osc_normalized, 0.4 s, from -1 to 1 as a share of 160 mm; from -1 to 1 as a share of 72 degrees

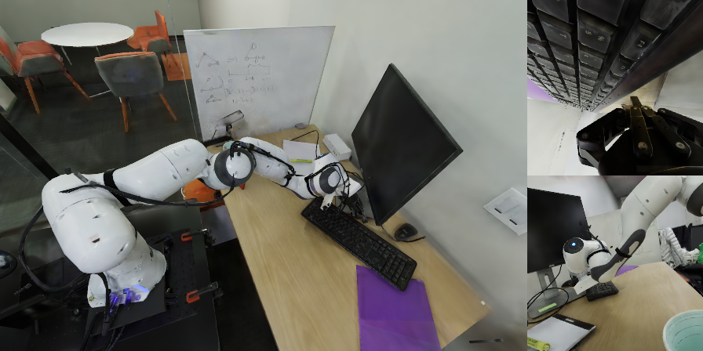R 863 -46 28, 44 -64 -63, 71 67 -19, 0. Camera 250 -332 800, 26 62 -74, 94 -32 7

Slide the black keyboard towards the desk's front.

[-0.068, -0.048, -0.017, 0.003, 0.002, -0.006, 1.00]
